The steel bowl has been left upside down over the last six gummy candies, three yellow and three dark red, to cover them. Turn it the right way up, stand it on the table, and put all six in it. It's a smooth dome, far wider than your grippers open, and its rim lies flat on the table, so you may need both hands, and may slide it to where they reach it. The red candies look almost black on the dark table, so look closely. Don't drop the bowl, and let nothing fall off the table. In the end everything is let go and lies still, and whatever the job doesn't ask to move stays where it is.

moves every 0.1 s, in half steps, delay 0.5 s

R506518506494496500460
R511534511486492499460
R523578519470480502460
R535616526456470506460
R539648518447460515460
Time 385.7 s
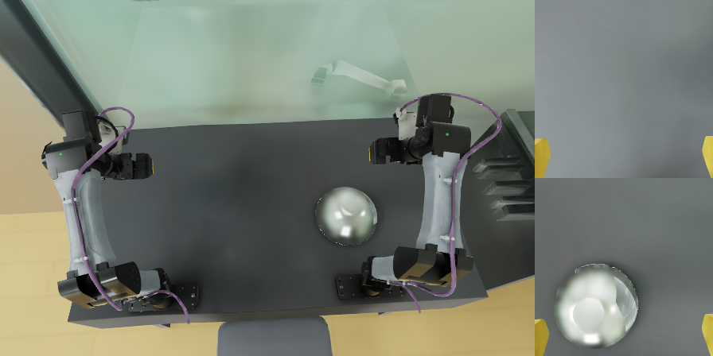C559 R584672369498588547600500505093 L407672355498588547600499507093

R538660506445452523475
R533660486448446535493
R527656473452444546500
R516652457459446558500
R509650442464450568500
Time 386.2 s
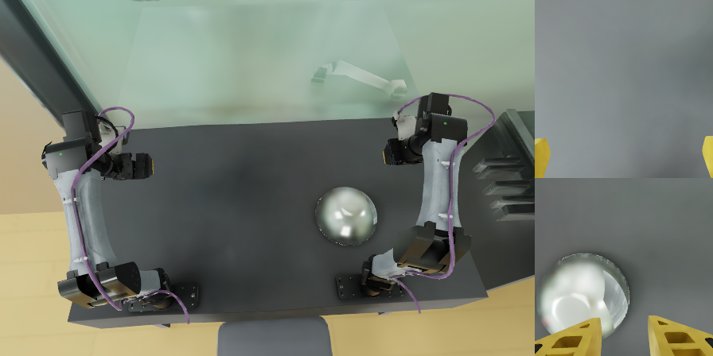C559 R591687373494596528599502513007 L407672355498588547600499507093

R495626434474458573500
R485604433480464575500
R475566445491474564500
R470540452493482556500
R468510464496490540500
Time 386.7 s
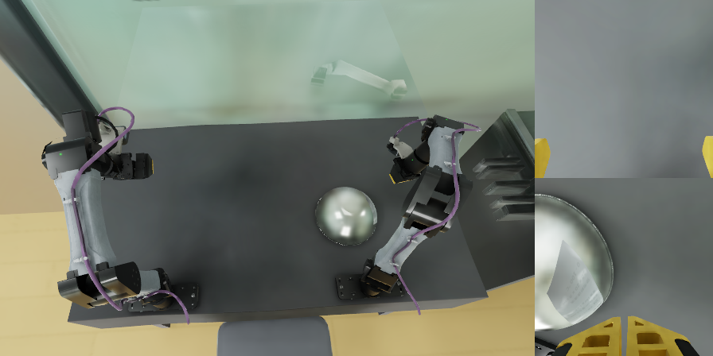C559 R601722370469595491588532534000 L407672355498588547600499507093

R469494474494494530500
R467486478491498524500
R469484478489500521500
R469486478489502521500
R469486478487502521500
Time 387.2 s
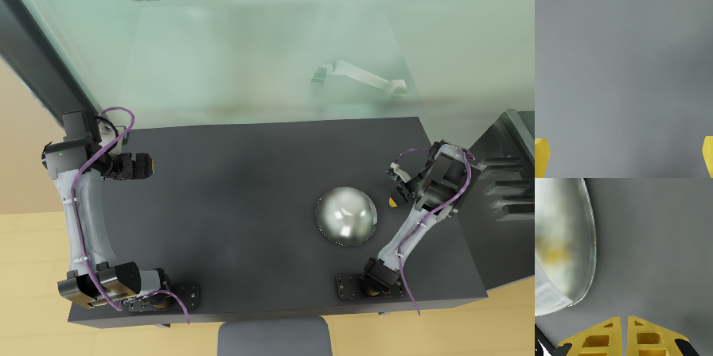C559 R604740362446581478569557544000 L407672355498588547600499507093

R471486476487502519500
R475486477485502515500
R481484479489502511500
R489488485492502508500
R495492490494500504500
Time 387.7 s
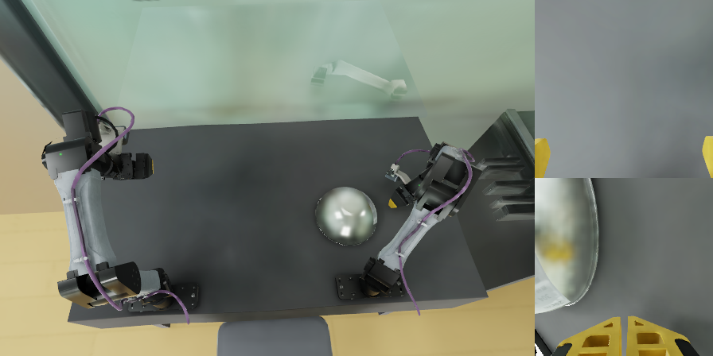C559 R603740362444580479566559547000 L407672355498588547600499507093

R500496496
hold
hold
R504502502
R504502502
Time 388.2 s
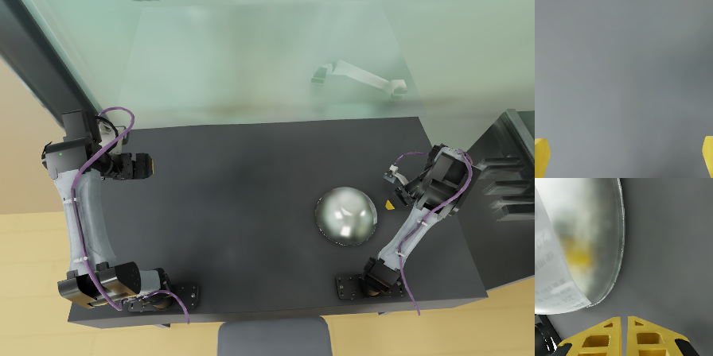C559 R600738360438574475562566542000 L407672355498588547600499507093

R504502502
R504500502
R504500502
R504500502
R504500502
R502512502506502496500 L506506506500500498460
R498522502510504493500 L509512511500502496460
R484530495508506494500 L521526523499504490460
R472530491508508494500 L532536536501504484460
R466516498510508495500 L550550549501506476463
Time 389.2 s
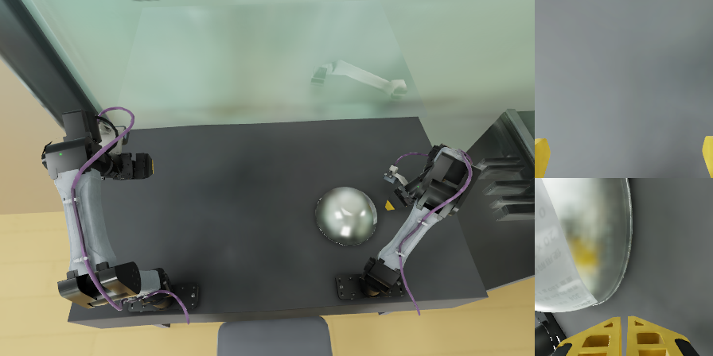C559 R599738359437574474562567542000 L407672355498588547600499507093

R462504506512508493500 L563558555502506470483
R459496516514504493500 L573564558502508466500
R455494516514502495500 L581566556502508464500
R447494517512500497500 L585566551500506462500
R437494519512500499500 L590566547500506460500
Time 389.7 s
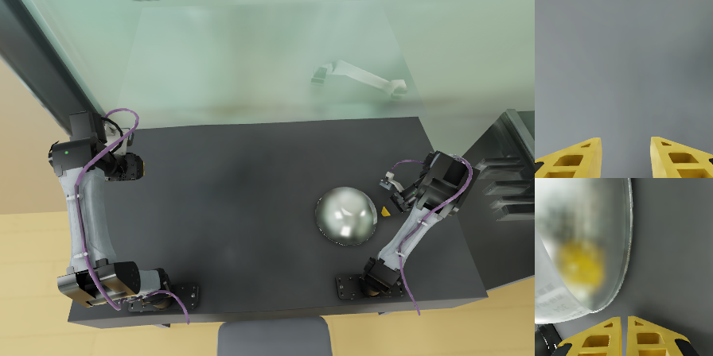C559 R595743354436572473561569538000 L409678357502590543600495505012

R419494518512498501500 L592566537498506460500
R405494515512496503500 L593566529496506460500
R395492513512494503500 L595566519494506460500
R391492514512494505500 L597564513492506462500
R389494514512494505500 L598564501490506461500
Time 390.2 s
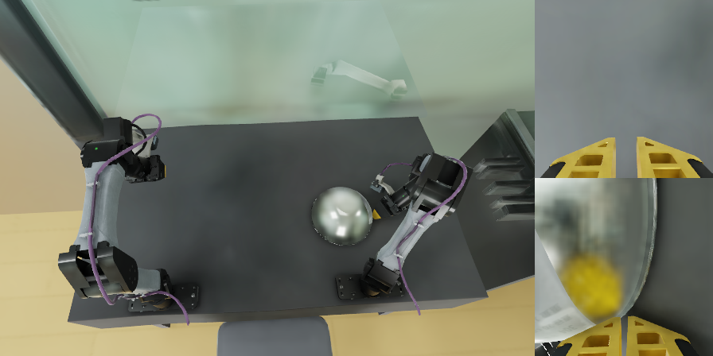C559 R587744353437573472561568540000 L423694364520590538598478500009

R389494512510496505500 L596564495488506461500
R387494512510496507500 L593562483486506461500
R387492512510496507500 L591560477486506461500
R385492512512494509500 L590558467484506463500
R385490510510494509500 L588556461482506463500
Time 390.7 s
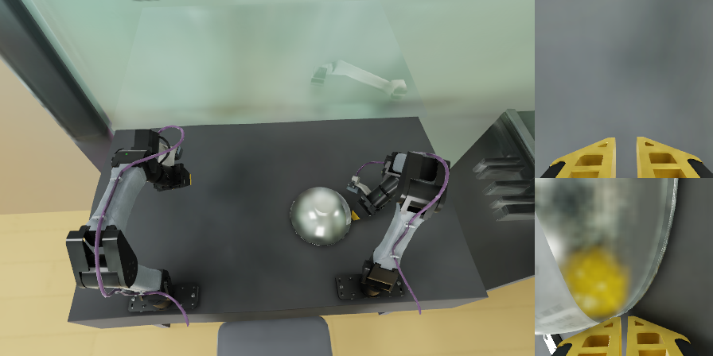C559 R567744352440571464555570546000 L439711365539588529592460498009

R393490508510494509500 L580548458482506465500
R401490511510496509500 L572540458482504467500
R417490514510496509500 L560528461483504471500
R427490516512496509500 L552520467485504475500
R445492519512498509500 L541512474489502479500
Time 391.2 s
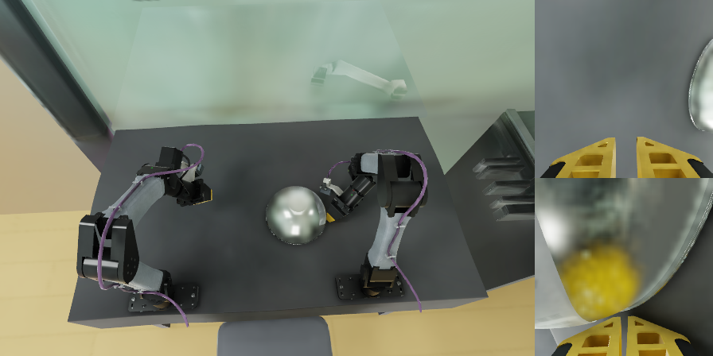C559 R546744350444570455549571551000 L454727358554583516584445500009

R455494518510500509500 L533506478491502481500
R469496518510502509500 L525500483493502484500
R475496521510502509500 L519496489493502488500
R477498521510502509500 L517494491495502490500
R477498521510502509500 L515496491495502490500
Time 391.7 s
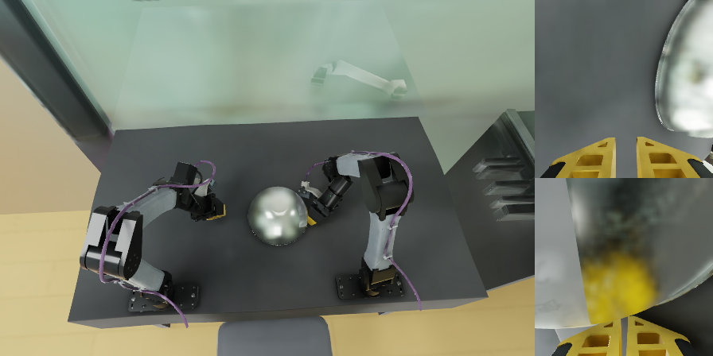C559 R533743347448569450544572554000 L463735350563577507577436504009

R479498521510502509500 L515496491495502490500
R479498519510502509500 L515496491495502490500
R481498517510502509500 L511496491494502492500
R485498513508502506500 L508498492496502496500
R491498510504502504500 L504498494
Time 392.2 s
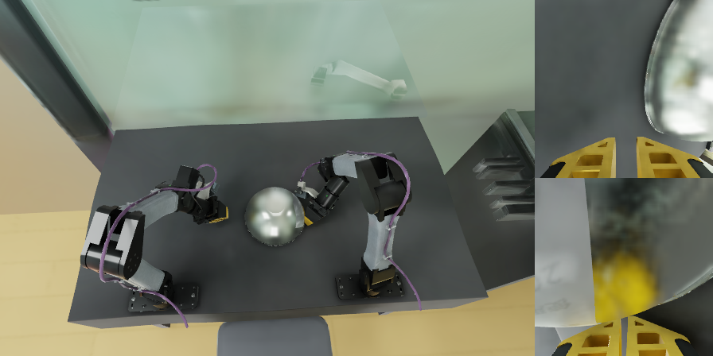C559 R531743347448570450544572554000 L465736349565576507575435505009

R496498506
R500498504
hold
hold
hold
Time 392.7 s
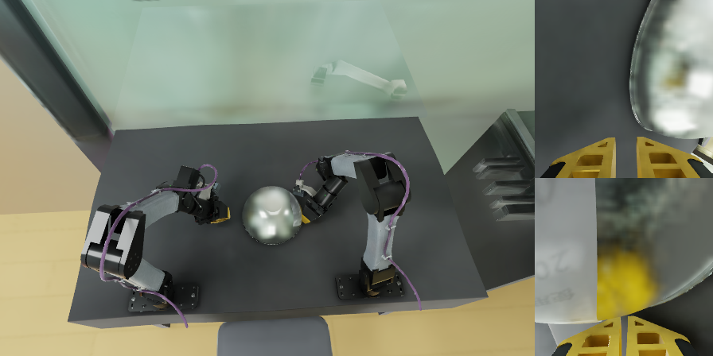C559 R529743349445569453542571556000 L467735348568573505573432505009

hold
R510498503 L503506512498502500500
R516496507 L507510526
R517496517500504498500 L516516539500504500500
R519498523498506498500 L525512553506506498500
R515502521496506498500 L535512554510506499500
R511504517492506496500 L539516550512506497500
R508504504490504495500 L534512540512504497500
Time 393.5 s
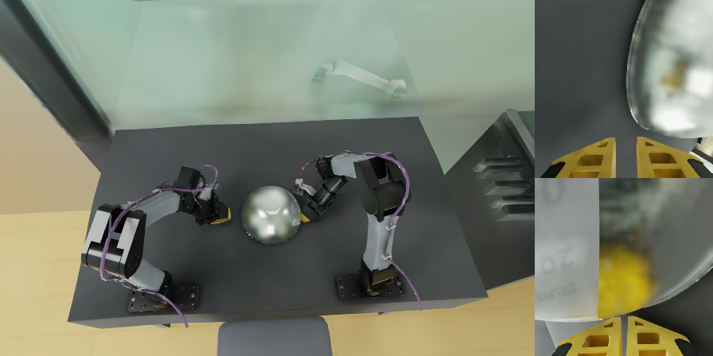C559 R529743350444570454542571557000 L467737348568573502573432508009

R508502500490504495500 L526506535512500497500
R504504492490502495500 L520498533512498497500
R503506488490502495500 L518498531510498499500
R497506488490502497500 L517504525508498498500
R493504488490502497500 L515506523508498500500
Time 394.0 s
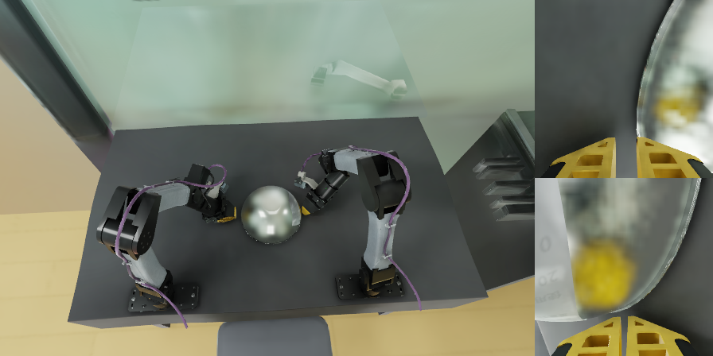C559 R529742357442571459543569558000 L472744352568574498574433506009

R493504490492502500500 L513510521508498500500
R490502491494500502500 L509514519506498502500
R492502492 L509514519506500502500
R492502492 L509514519508500502500
R492502492 L507512518508500502500
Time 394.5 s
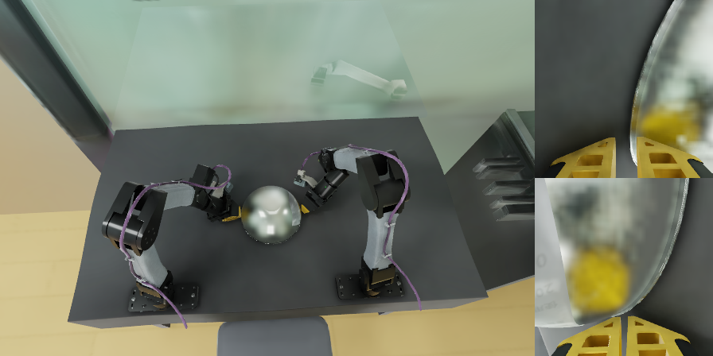C559 R529742358442570459545570556000 L475744354569572500572431504009

R492502492 L507512516508500502500
R490502491 L507514516508500502500
R492502492 L507514516508500502500
R492502492 L507512516508500502500
R492502492 L507514516508502502500
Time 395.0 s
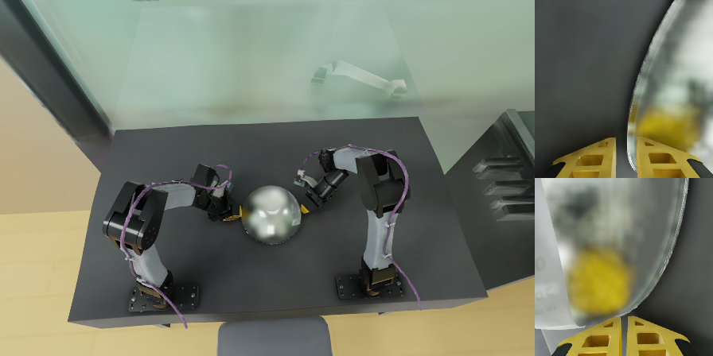C559 R529743357442570459545570555000 L475744354569572500572431506008

R492502492 L507514516508502502500
R492500492 L507514516508502502500
R492500494 L507512516508500502500
R492500494 L507514516508500502500
R492500494 L507514516508502502500
R492500494 L507512516508502502500
R492498496 L507512516508502502500
R492498496 L507512516508500502500
R492498496 L507514516508502502500
R488492499500500506500 L505508512506502504500
R484488503500500508500 L501502510506502504500
R484486503499500510500 L501500510506500504513
R486486505499500510500 L503496512506500504513
R486486507501502512500 L507492512506502502520
R483484509503502516500 L512490509504502502513
R485484509505500516500 L524480509506506494518
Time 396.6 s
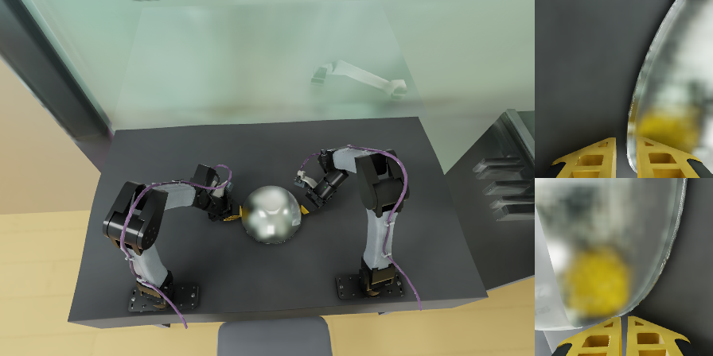C559 R529743357442570458545571554000 L475744354569572500572431506008

R484484507505500516500 L534470508507508488513
R484484507505500516500 L542458508509510480512
R482484507505500516500 L550448507509512472506
R482486507505500516500 L552442509512512467505
R482484507505500516500 L556436511512512459500
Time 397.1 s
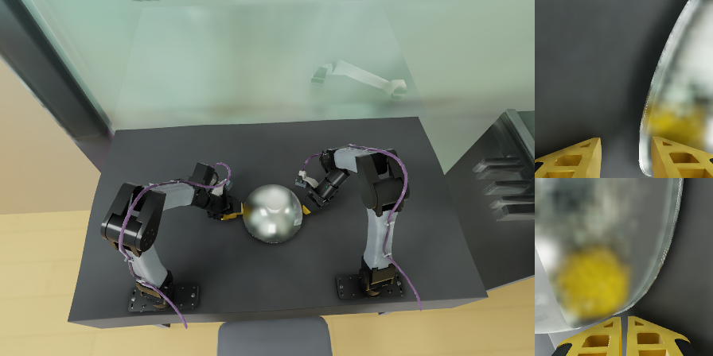C559 R531743357443570457547571552000 L475742355570572502571430506031

R482486505505500516500 L559430511515512451500
R484484505505500516500 L561424511517512443500
R484484505505500516500 L564422509517514439500
R484484505503500516500 L564420507517516439500
R482484505503500516500 L564418507519516439500
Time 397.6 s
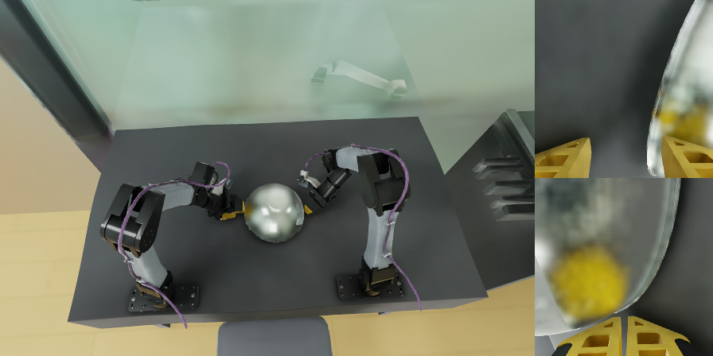C559 R532743357443570457547571553000 L475741356571570502570429506041

R480484505503500516500 L564416509521518439500
R478484505503500516500 L562418509521518439500
R478486505503500516500 L560420509521518439500
R476486505505500516500 L556428503519518443500
R476486505505500516500 L552436497517518447500
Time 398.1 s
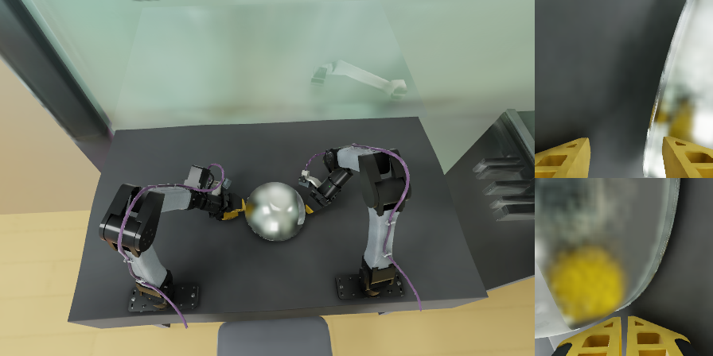C559 R533743357443570457547571553000 L477738356583556506555417509041

R478486505505500516500 L554432495516516455500
R482488505505500514500 L556428493514514461500
R488490505503500512500 L560424493514512467500
R492490504503500510500 L565426489514512471500
R506494504504500504500 L563434489509510476494
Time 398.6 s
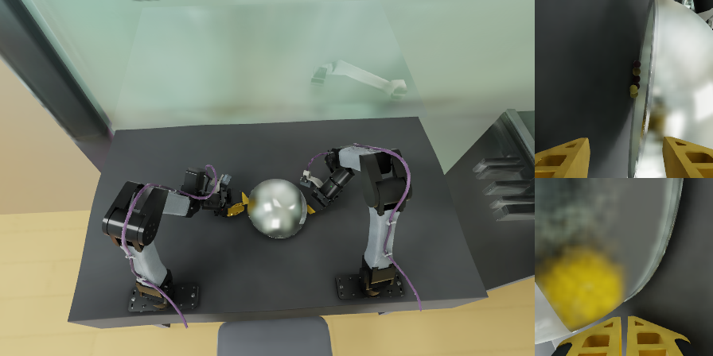C559 R534743357443570457547571553000 L482733359595531510530405508042

R516496505 L558442495505506482494
R551486515508502502500 L556436499503504486493
R587474523510504503500 L554430507503500488495
R629446529522510503500 L553426517503496488494
R661420530534512502500 L549420525505490488500
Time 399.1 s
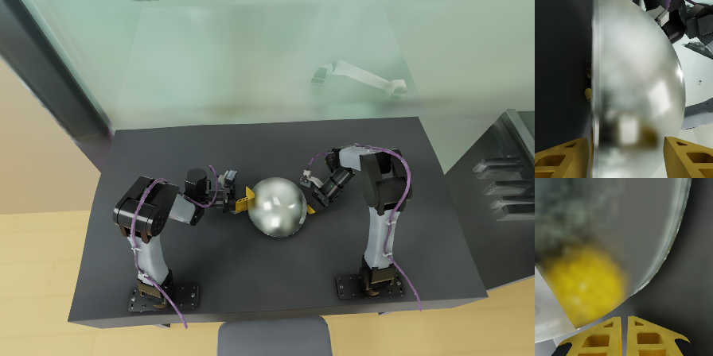C559 R534742357442569456545572553000 L489723360599512508512401505042

R673390517552516495500 L546416530509486488500
R670368505569516490500 L548412533513486487500
R655356486583520478500 L550418533515486487500
R642360467588524471500 L550426533513486489500
R611380452580524466500 L546434530513486489494
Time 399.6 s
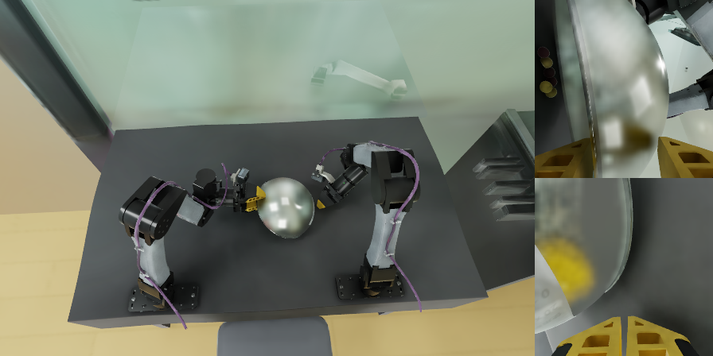C559 R548738363434567468546571554000 L499716356600507500507401508034

R587398454574522466500 L542438530513486491494
R556432463556516471500 L536446530513486489493
R541454476543512474500 L532454532511486489500
R531480486527508481500 L536464534506484492485
R526496491515506485500 L542472538504482496487
